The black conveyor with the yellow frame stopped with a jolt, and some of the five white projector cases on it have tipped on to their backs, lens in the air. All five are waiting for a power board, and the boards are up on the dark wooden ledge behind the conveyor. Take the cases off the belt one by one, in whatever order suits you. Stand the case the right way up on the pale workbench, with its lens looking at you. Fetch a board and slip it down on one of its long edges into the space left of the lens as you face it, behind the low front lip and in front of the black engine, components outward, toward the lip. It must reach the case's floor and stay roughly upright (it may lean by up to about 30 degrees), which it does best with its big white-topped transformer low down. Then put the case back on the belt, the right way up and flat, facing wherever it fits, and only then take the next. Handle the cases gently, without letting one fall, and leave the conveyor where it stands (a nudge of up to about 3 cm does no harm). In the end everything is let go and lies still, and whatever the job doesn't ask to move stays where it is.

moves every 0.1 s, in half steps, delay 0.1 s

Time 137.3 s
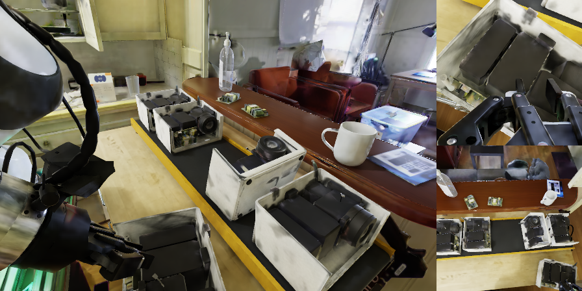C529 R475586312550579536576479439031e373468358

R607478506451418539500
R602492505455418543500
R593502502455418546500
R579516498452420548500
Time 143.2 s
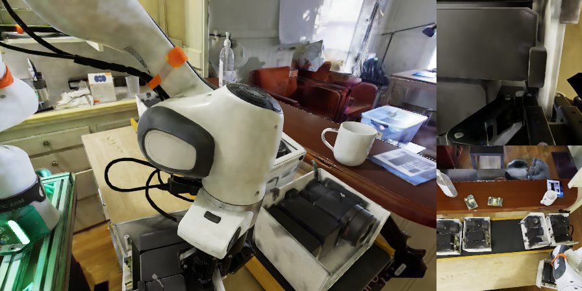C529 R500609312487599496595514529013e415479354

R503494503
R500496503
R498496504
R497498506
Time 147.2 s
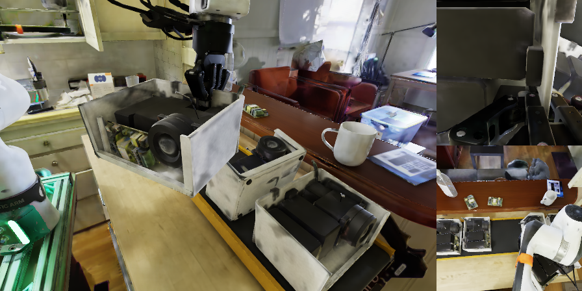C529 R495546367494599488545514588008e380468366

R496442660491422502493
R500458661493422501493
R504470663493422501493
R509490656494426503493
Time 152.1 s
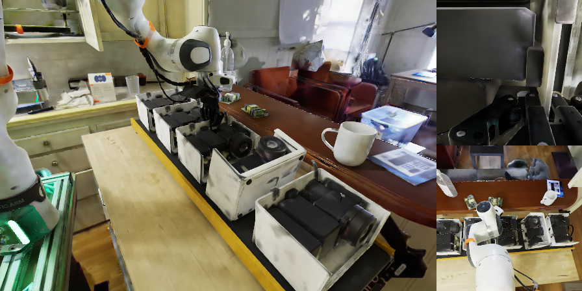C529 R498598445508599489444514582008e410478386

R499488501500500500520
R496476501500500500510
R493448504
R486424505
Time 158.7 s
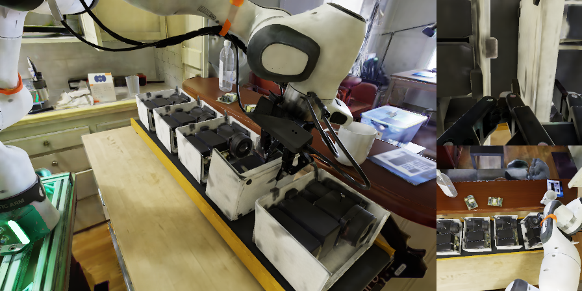C529 R536585368485598516442478579040e430489365

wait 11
R501502499501500499460
R504502499501500499460
R501500499501500499463
R500500500501500501473
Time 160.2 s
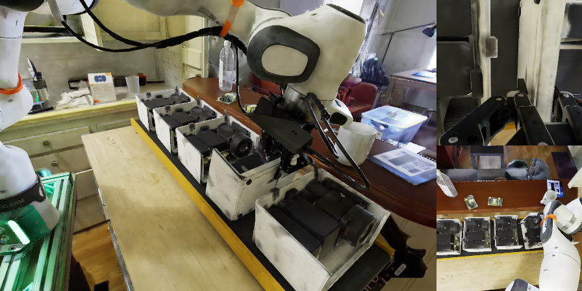C529 R536585368485598516442478579024e430490365

R499500501501500501480
R499500501501500501480
R499500501501500501480
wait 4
R499480501
R499460501
R497426500
R496394496503504500490
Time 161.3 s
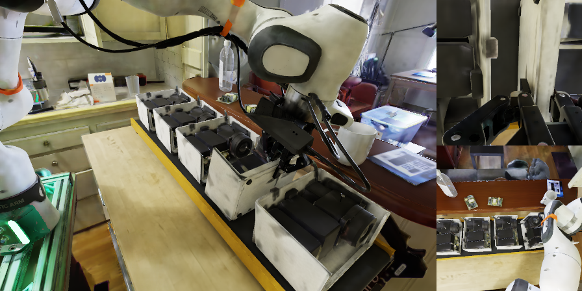C529 R536584368484597517443477579021e430490364

R484370477507512502490
R470356460511520506490
R445348436517532509490
R431344420522542512490
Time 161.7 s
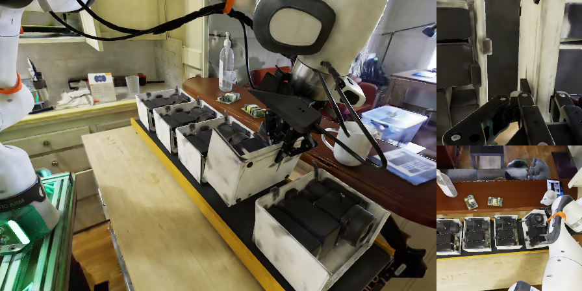C529 R534570366482596522446472579021e428488362

R418356409526550514490
R410368406528554513490
R401396408529560511490
R394418412529564509490
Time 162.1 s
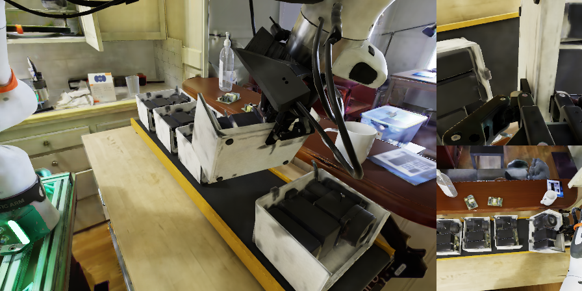C529 R524551351483590539466457584021e421483356

R381448416531570507490
R370470421529574506490
R363492429531578502490
R366510435531582499490
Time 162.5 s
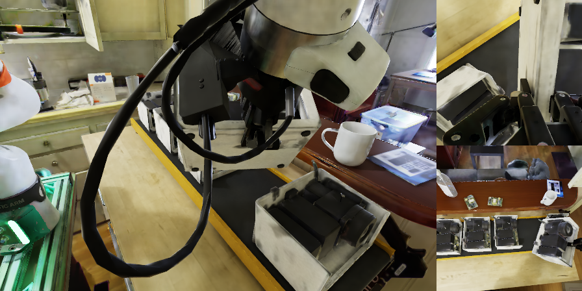C529 R511545335495583556494444582021e409477351

R370528448530584494490
R375542457530586492490
R383560468530586489490
R389570479530584486490
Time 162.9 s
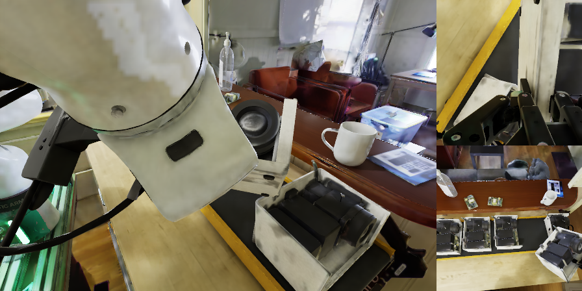C529 R495551322521573565522432570021e393471352

R400588488531584483490
R408598494529582479490
R418612501527580476490
R423622505524578473490
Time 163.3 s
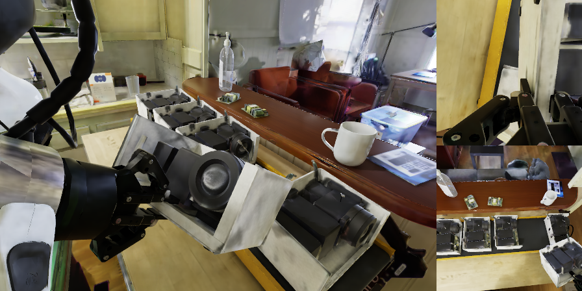C529 R483566315552561560540421546021e380469355

R433624506521574473490
R439622507517572474490
R452612506512558478490
R464608505508544482490
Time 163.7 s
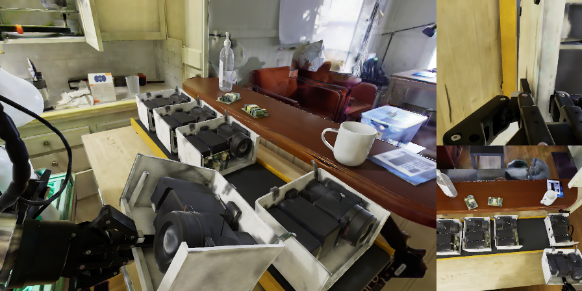C529 R476586314579546540541411521021e378469354

R478592506505526490490
R488576508503512494490
R497556508503504497490
R500538508
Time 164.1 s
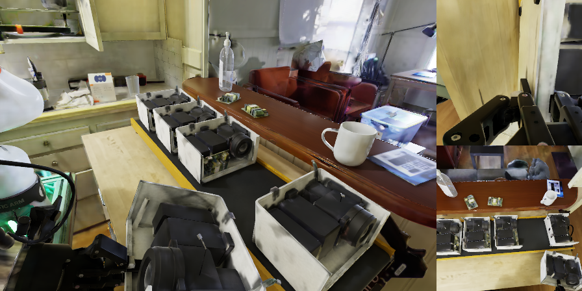C529 R472601314586542528539409514021e387470349

R503518506
R501502504
R501492507
R500486508
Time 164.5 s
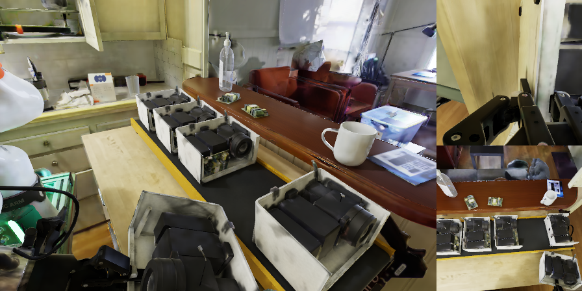C529 R472606313586542528540409514021e393473346

R500484508
R498484510
R498486510
R497488511
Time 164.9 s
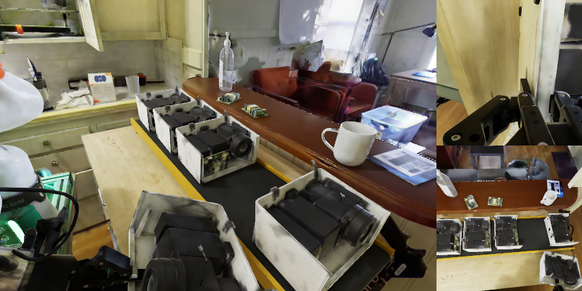C529 R472606313587541528539409513021e394473346

R495490510
R497492508
R497492506
R497492503
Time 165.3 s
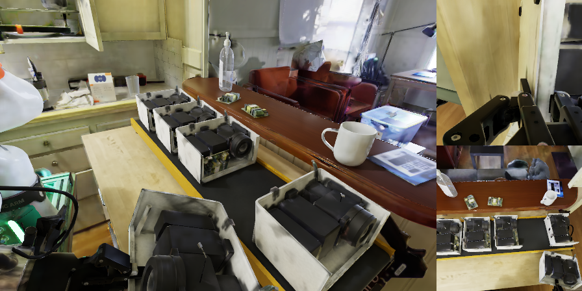C529 R472605314587541528539409513021e393472346

R499496501
hold
hold
R500504497
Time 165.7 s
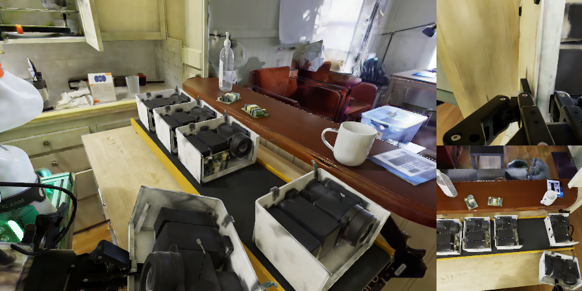C529 R472604315587540528538408513021e392472347

R500516497
R500530497
R500540497
R500548497
R502546496
R503540494
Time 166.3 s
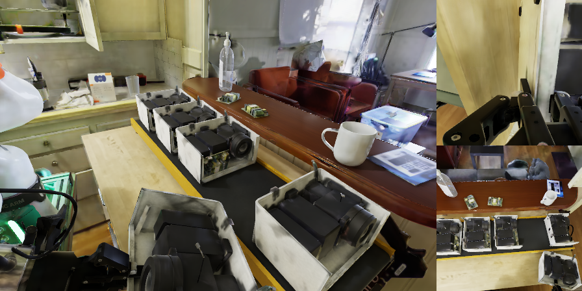C529 R471606315587540528538408511021e394473346

R506530492496498501517
R508520490496498504517
R499532490495498507517
R488550487492498512509
